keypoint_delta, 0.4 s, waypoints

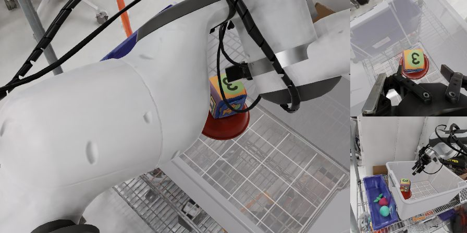R 160 606 467, -26 85 47, 94 12 31, 88. Camera 829, 0 86 51, 100 0 0

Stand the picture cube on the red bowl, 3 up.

done
